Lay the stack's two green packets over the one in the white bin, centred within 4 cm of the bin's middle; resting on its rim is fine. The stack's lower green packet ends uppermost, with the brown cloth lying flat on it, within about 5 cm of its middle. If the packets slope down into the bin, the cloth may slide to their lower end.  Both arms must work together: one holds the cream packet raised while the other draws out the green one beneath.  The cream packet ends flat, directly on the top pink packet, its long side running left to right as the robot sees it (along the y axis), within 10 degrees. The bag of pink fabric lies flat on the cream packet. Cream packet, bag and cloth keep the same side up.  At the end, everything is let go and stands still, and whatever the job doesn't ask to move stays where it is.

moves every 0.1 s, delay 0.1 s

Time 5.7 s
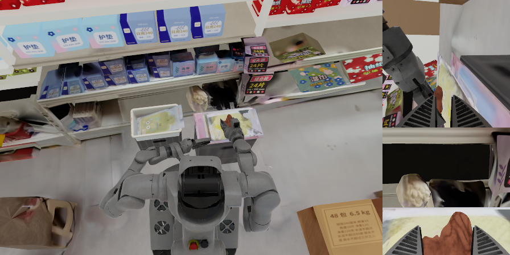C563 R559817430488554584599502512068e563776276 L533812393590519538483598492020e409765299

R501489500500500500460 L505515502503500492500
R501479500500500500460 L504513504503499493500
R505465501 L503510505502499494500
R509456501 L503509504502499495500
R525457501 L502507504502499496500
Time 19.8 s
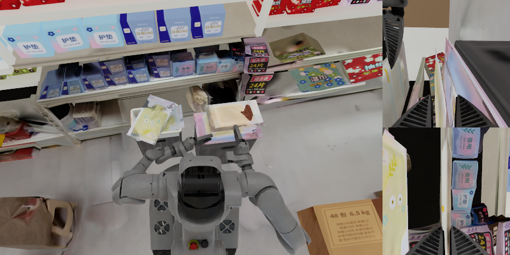C563 R568801410486501599502400501007e596757252 L537828407590511543490599494032e419768317

L511499505
L507500503
L503500501
L500500500501500499468
L500499500501500497468
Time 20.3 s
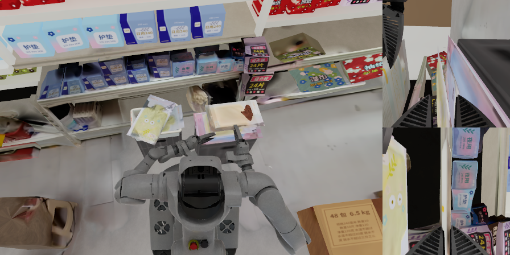C563 R568801410486501599502400501007e596757252 L540827409589510544492600495023e421769320

L500496500502500495486
L500494501502500495492
L500490502502500496493
L500487501501500497494
L500491500
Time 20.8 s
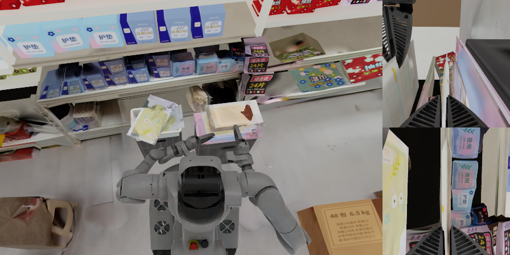C563 R568801410486501599502400501007e596757252 L540824409590502544498600498007e423769321

L499495500
hold
L500498499
L500498499
L500498499
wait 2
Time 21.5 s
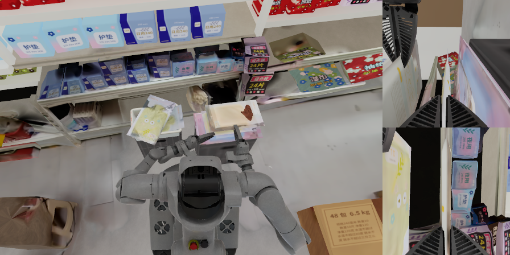C563 R568801410486501599502400501007e596757252 L540823409590501544499600498007e422769321

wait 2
R506491500 L500489500
R511482500 L500479500
R517476499 L497467498501499500494
R522474498 L494461496500498500494
R530484498 L476465493500491500494
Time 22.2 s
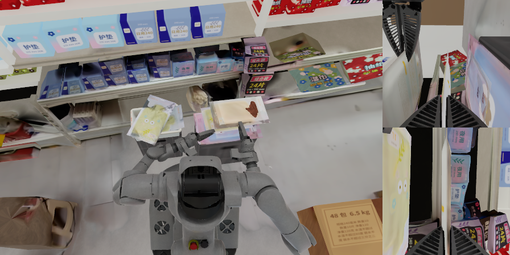C563 R575791411487500599501400500007e600754251 L539812410589501545500600498007e418768314

R534498499 L460473490500484500494
R538507501 L447489487499479501494
R540510502 L442497485498477500494
R541511503 L439504485498476500494
R541510503 L438506486498476500494
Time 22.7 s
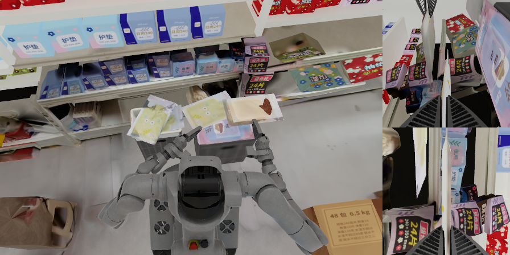C563 R595789413487500599501400500007e608748253 L515800408571500571500600499006e410764285

R541509504 L438507487499476500495
R542509505 L438507488499476500495
R539516505500500499494 L438507489499475500495
R536522505 L437505490500475500495
R523531505500500497494 L436504490500475500495
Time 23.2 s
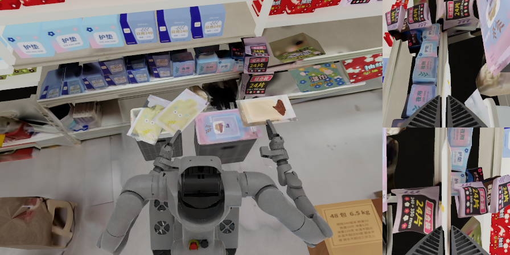C563 R616796415487501599500400501007e613749260 L484802404535501594501600499006e415759260

R515534504500500496494 L435504491500475500495
R506535504500500496494 L445510492500479500495
R503535504501501496494 L455517493500483501495
R500536503501501496494 L476526496499490501495
R502536503501501495494 L492529499500496501495
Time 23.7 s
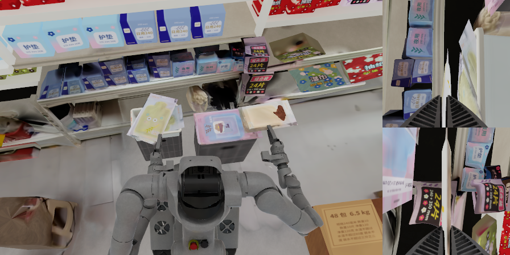C563 R622814416487502599492400501007e611757270 L457808399501501600502600499006e426759249

R502529503501501496494 L500522502
R502523504501501497494 L499517503
R501512503 L501509502
R500504502 L501504501
hold
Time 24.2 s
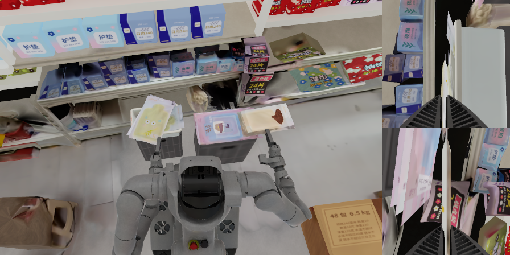C563 R623825416488501599487401499007e605765278 L455816399499501600501600499006e429762253

R498502499e496503500
R498502499e496503500
R499503499
R500502500
hold
